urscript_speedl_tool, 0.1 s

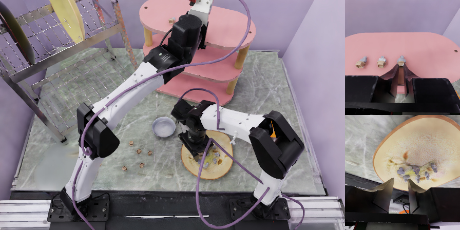R 112 896 363, 1 100 0, 84 -1 54, 35. L 93 568 660, 33 12 94, 94 1 -33, 13. Camera 947, 1 86 51, 100 -1 0

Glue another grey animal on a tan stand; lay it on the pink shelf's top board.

speedl(in_tool([0.000, 0.000, 0.000, 0.00, 0.00, 0.00]), a=5) # right
rq_move(154) # right
speedl(in_tool([0.000, 0.000, 0.000, 0.00, 0.00, 0.00]), a=5) # left
rq_move(180) # left
